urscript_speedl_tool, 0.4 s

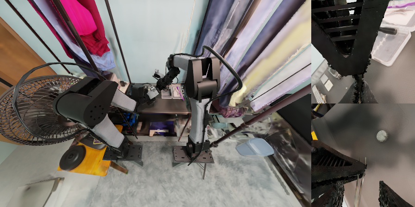R 9 427 482, -59 80 -7, 50 43 75, 37. L -20 457 473, 53 38 76, 56 52 -65, 5. Camera 564, -1 77 64, 100 2 0

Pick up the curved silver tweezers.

speedl(in_tool([0.000, -0.002, 0.025, -0.10, -0.06, -0.02]), a=5) # right
rq_move(201) # right
speedl(in_tool([-0.001, 0.001, 0.000, -0.02, -0.01, 0.00]), a=5) # left
rq_move(255) # left
